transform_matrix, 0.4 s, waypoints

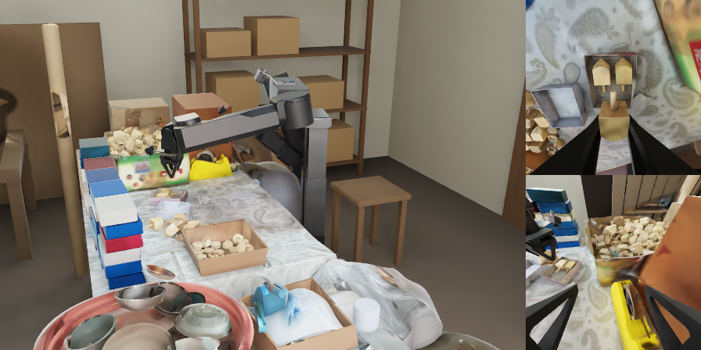R 400 -215 196, 93 0 -37, 1 -100 3, 99. L 553 8 115, 1 -1 -100, -28 -96 0, 32. Base. Camera 387 1969 816, -9 -94 -34, -100 9 0
right matrix: 0.370 0.007 0.929 0.400 0.028 -1.000 -0.003 -0.215 0.929 0.027 -0.370 0.196; gripper: 0.099
left matrix: 0.961 -0.276 0.012 0.553 -0.275 -0.961 -0.007 0.008 0.013 0.003 -1.000 0.115; gripper: 0.032
base: 0.000 0.000 0.000

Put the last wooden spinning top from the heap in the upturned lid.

right matrix: 0.369 0.009 0.930 0.400 0.029 -1.000 -0.002 -0.215 0.929 0.028 -0.369 0.196
left matrix: 0.965 -0.263 0.013 0.555 -0.263 -0.965 -0.003 0.010 0.013 0.000 -1.000 0.095; gripper: 0.026
